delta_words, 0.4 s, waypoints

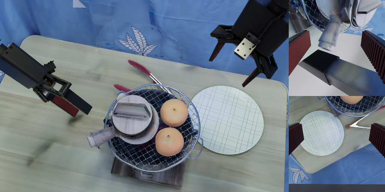R 193 648 438, -18 98 4, -76 -17 62, 85. L -154 731 378, 71 62 -32, 54 -78 -31, 70. Camera 1024, 0 87 50, 100 0 0

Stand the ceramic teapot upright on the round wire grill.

R right 0 open 1 L left 5 up 3 away 4 tipaway 1 open 2
